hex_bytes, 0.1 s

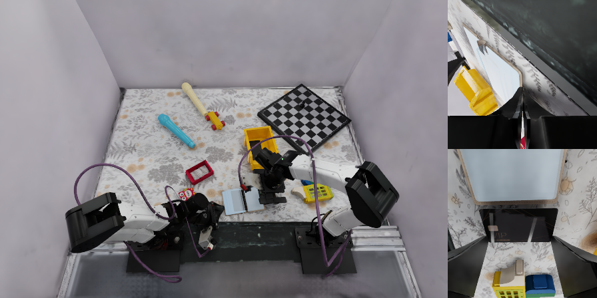R 183 917 369, -21 98 -2, -13 0 99, 85. L -13 942 306, 73 67 12, -66 74 -10, 0. Camera 953, 0 85 53, 100 1 0

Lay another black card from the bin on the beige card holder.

7DA800812800800800234800800800800800800FFF
